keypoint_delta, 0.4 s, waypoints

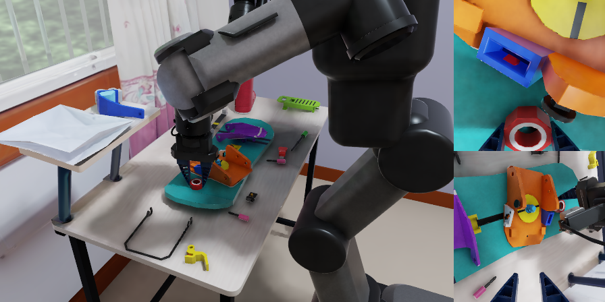R 13 369 1091, -15 75 -64, -45 -63 -64, 17. L -82 567 824, 0 100 0, 98 0 -21, 34. Camera 601, 0 50 87, 100 0 0

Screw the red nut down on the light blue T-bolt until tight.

R501500500497498497501503503 L500460500467500509533500491
